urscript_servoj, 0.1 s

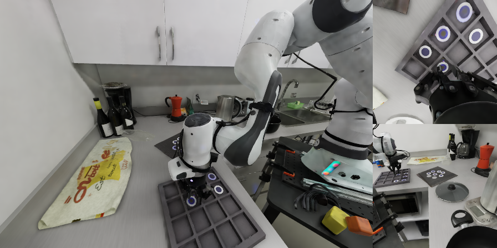R joints 18 46 24 -113 -35 150 -32, 417 405 33, -3 -1 -100, -99 -16 3, 37. Camera 299 654 498, 49 -74 -46, -83 -56 2
servoj([0.3058, 0.8025, 0.4231, -1.9690, -0.6120, 2.6204, -0.5641])
rq_move(148)

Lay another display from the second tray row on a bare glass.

servoj([0.3273, 0.7966, 0.4026, -1.9627, -0.6282, 2.6475, -0.5359])
rq_move(150)
